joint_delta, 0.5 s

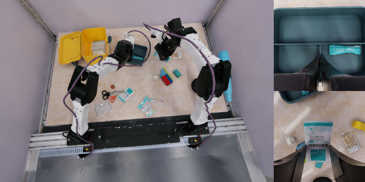R joints 11 114 99 -52 -17 -34, 438 -190 120, 32 37 -87, 75 -66 -1, 55. L joints -32 130 92 -1 -10 -6, 511 19 36, 74 -26 -62, -35 -94 -2, 2. Camera -36 -3 840, 34 -1 -94, -8 -100 -2

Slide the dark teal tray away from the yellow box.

R500500500500500500459 L491431380575597574498
